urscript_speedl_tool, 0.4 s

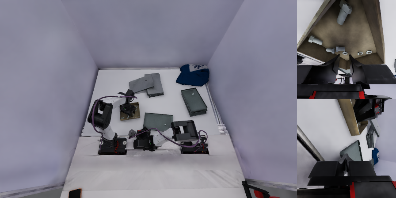R -33 945 277, -36 48 80, 30 -75 59, 0. L -137 947 397, 0 100 -2, 43 2 90, 34. Camera 969, 0 87 50, 100 0 0

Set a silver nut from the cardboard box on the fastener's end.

speedl(in_tool([0.000, 0.000, 0.000, 0.00, 0.00, 0.00]), a=5) # right
rq_move(255) # right
speedl(in_tool([-0.001, 0.000, 0.000, 0.00, 0.00, 0.00]), a=5) # left
rq_move(161) # left
